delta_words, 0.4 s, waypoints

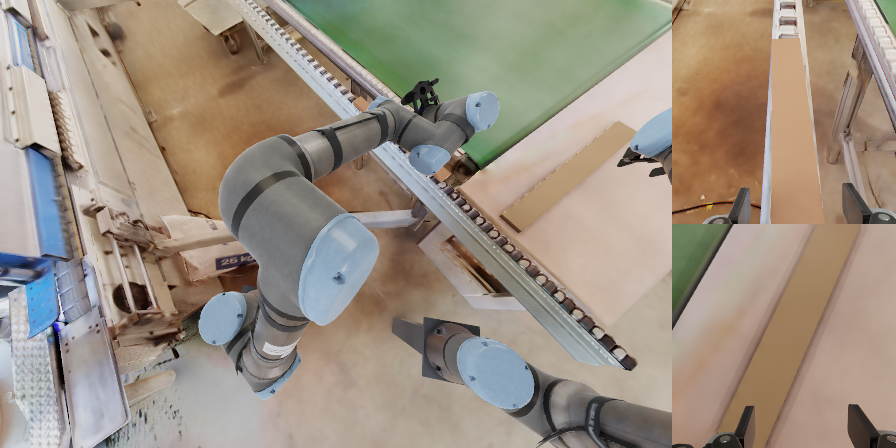R 720 522 323, 17 94 30, 87 0 -49, 65. L 148 587 553, -42 71 57, 81 0 59, 65. Camera 773, -7 94 35, 100 8 0

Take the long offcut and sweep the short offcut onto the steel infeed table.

R right 0 tipaway 0 open 1 L left 2 down 5 away 2 tipaway 0 close 40
